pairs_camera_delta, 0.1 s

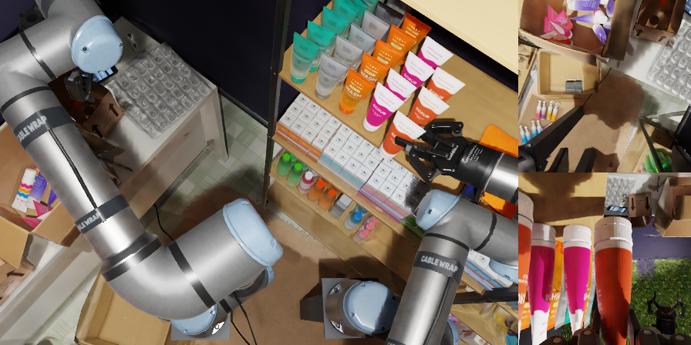R 286 -71 856, -77 -42 48, -58 77 -26, 26. L -341 -190 921, -9 37 92, 24 -89 38, 88. Camera 1463, 1 -31 -95

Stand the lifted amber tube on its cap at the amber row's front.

R: position x=+28 y=-15 z=+8 rotation rx=-0.1 ry=+2.4 rz=+7.4 grip=-26 | L: position x=+0 y=+0 z=+0
